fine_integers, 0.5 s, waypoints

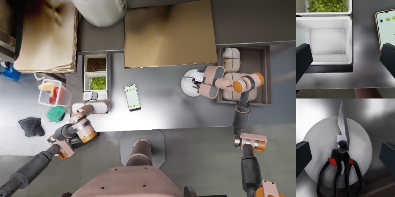R 491 -348 157, 34 24 -91, 92 -30 26, 78. L 395 168 180, 31 -1 -95, -1 -100 1, 78. Camera 275 -73 1030, 14 -1 -99, -5 -100 0
49097,-34771,15665,24339,18426,6652,7800,39473,16820,17986,30930,-155,4968,7800

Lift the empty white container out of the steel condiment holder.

48962,-34616,16293,24226,18393,6923,7800,39605,16758,17477,30987,-48,4802,3824
